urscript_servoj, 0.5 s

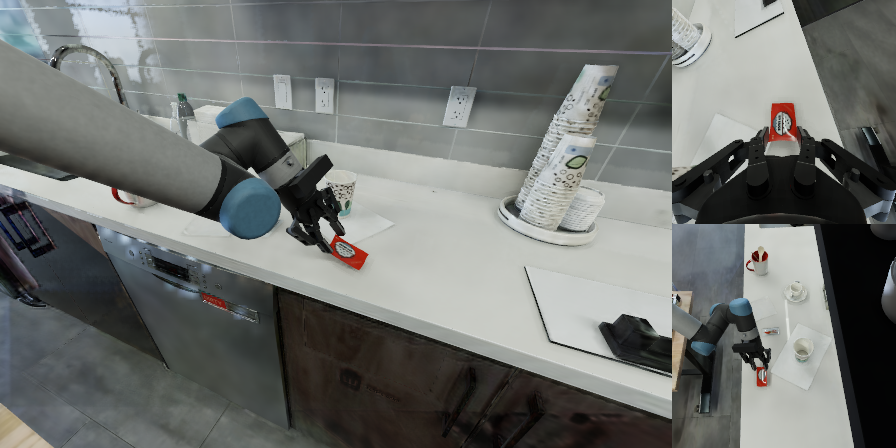R joints -208 -68 108 -156 -114 70, 588 -274 57, 16 -55 -82, -95 14 -28, 43. Camera 155 -443 385, 79 30 -53, 37 -93 3
servoj([-3.6286, -1.1901, 1.8831, -2.7152, -1.9907, 1.2178])
rq_move(127)

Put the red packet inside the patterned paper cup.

servoj([-3.6535, -1.1476, 1.4098, -2.1963, -1.5691, 1.7528])
rq_move(247)
